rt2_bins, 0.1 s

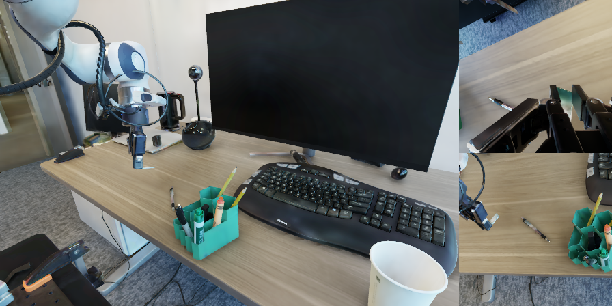R 581 301 91, -28 -24 -93, 26 91 -32, 21. Camera 258 -332 388, 70 60 -38, 64 -77 -4

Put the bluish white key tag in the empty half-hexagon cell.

0 127 122 133 123 136 139 255
